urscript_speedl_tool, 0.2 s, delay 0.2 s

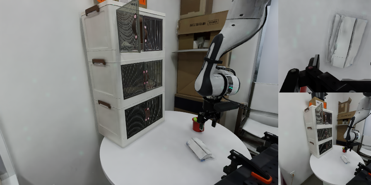R 357 437 690, -4 100 -2, -92 -5 -38, 87. Camera 586, -2 29 96, 100 5 0

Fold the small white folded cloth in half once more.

halt
